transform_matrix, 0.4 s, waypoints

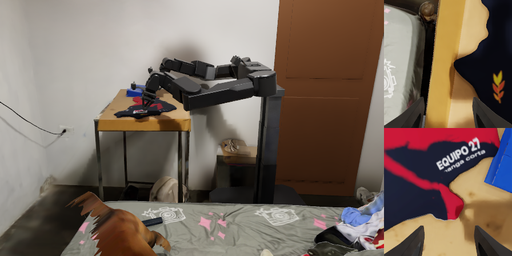R 512 -399 78, 38 0 -92, 24 -97 9, 49. L 592 36 75, 37 -1 -93, 6 -100 3, 50. Camera 530 1783 585, -10 -93 -34, -99 11 0
right matrix: 0.894 0.236 0.381 0.512 0.254 -0.967 0.004 -0.399 0.369 0.093 -0.925 0.078; gripper: 0.049
left matrix: 0.927 0.055 0.371 0.592 0.063 -0.998 -0.008 0.036 0.369 0.031 -0.929 0.075; gripper: 0.050

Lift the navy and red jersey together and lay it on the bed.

right matrix: 0.918 0.182 0.351 0.523 0.182 -0.983 0.036 -0.408 0.352 0.031 -0.936 0.079; gripper: 0.050
left matrix: 0.924 0.116 0.364 0.607 0.106 -0.993 0.048 0.027 0.367 -0.006 -0.930 0.081
